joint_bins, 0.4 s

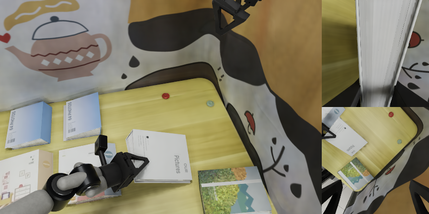R joints -120 32 -86 -60 46 67 -79, 479 -176 464, 17 17 -97, 70 -72 0, 89. L joints -42 60 -72 -111 121 15 -6, 391 39 90, 36 -81 -46, 2 -49 87, 27. Camera 31 66 791, 61 -13 -78, -21 -98 0

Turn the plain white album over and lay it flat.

128 128 128 128 128 128 128 254 138 130 138 131 116 137 126 135
